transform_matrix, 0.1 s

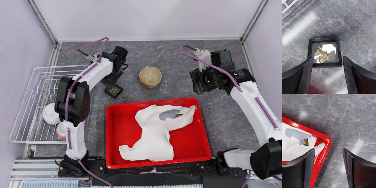R 304 -212 199, 53 28 -80, 47 -88 0, 56. L 413 198 77, 34 40 -85, 79 -61 3, 55. Camera -152 15 957, 48 3 -87, 0 -100 -3
right matrix: 0.702 0.472 0.534 0.304 0.377 -0.882 0.284 -0.212 0.605 0.002 -0.796 0.199; gripper: 0.056
left matrix: 0.505 0.793 0.340 0.413 0.686 -0.608 0.400 0.198 0.524 0.032 -0.851 0.077; gripper: 0.055

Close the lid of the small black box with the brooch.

right matrix: 0.696 0.495 0.520 0.299 0.395 -0.869 0.300 -0.212 0.600 -0.003 -0.800 0.199; gripper: 0.057
left matrix: 0.491 0.810 0.322 0.398 0.677 -0.587 0.444 0.191 0.548 0.000 -0.836 0.051; gripper: 0.054
